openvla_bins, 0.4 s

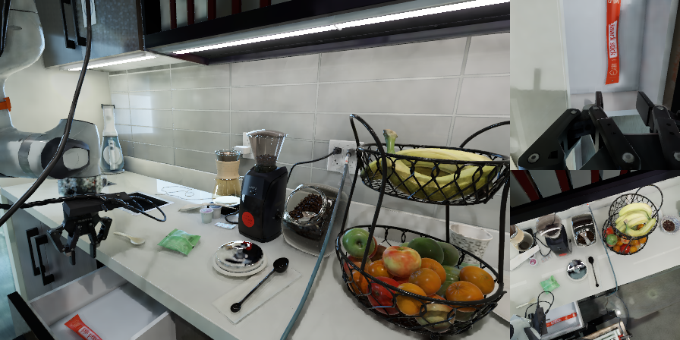R -448 226 648, -7 99 15, -57 8 -82, 43. Camera 402, 3 -97 -22

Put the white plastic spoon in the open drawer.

127 129 128 129 128 128 124
